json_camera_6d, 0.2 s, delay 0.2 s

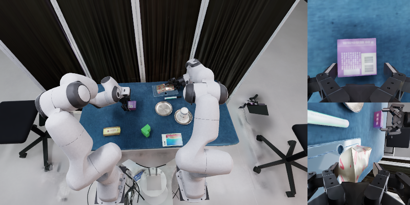R 117 -131 1351, -88 33 33, -46 -47 -76, 63. L -195 24 1277, 34 52 78, 2 83 -56, 85. Camera 1102, -1 -56 -83
{"right": {"position": [0.117, -0.131, 1.351], "rotation": [0.100, 0.819, -0.564, -0.458, -0.466, -0.757], "gripper": 0.063}, "left": {"position": [-0.195, 0.024, 1.277], "rotation": [0.939, -0.209, -0.272, 0.022, 0.829, -0.559], "gripper": 0.085}}

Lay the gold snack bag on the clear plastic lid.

{"right": {"position": [0.169, -0.148, 1.335], "rotation": [0.106, 0.820, -0.562, -0.460, -0.461, -0.759], "gripper": 0.063}, "left": {"position": [-0.194, 0.023, 1.286], "rotation": [0.936, -0.222, -0.272, 0.036, 0.831, -0.554], "gripper": 0.045}}
